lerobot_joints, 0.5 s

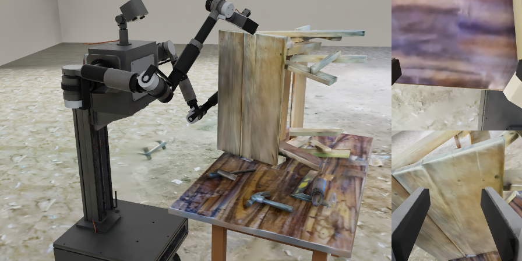R joints -2 78 54 -77 88 74 6, 568 22 673, 28 89 -36, 87 -39 -30, 35. L joints -112 -87 102 -111 -9 130 -16, 481 420 104, 4 -1 -100, 0 -100 1, 82. Camera 950 -1679 866, -32 88 -34, 94 34 0
{"right_j1.pos": -2.3, "right_j2.pos": 77.6, "right_j3.pos": 53.8, "right_j4.pos": -76.6, "right_j5.pos": 88.3, "right_j6.pos": 73.5, "right_j7.pos": 6.1, "right_grip.pos": 42, "left_j1.pos": -112.3, "left_j2.pos": -87.1, "left_j3.pos": 101.8, "left_j4.pos": -111.1, "left_j5.pos": -9.4, "left_j6.pos": 130.0, "left_j7.pos": -16.3, "left_grip.pos": 100}

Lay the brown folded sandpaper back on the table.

{"right_j1.pos": -2.3, "right_j2.pos": 77.6, "right_j3.pos": 53.9, "right_j4.pos": -76.6, "right_j5.pos": 88.3, "right_j6.pos": 73.5, "right_j7.pos": 6.1, "right_grip.pos": 36, "left_j1.pos": -112.3, "left_j2.pos": -87.1, "left_j3.pos": 101.8, "left_j4.pos": -111.1, "left_j5.pos": -9.4, "left_j6.pos": 130.0, "left_j7.pos": -16.3, "left_grip.pos": 100}
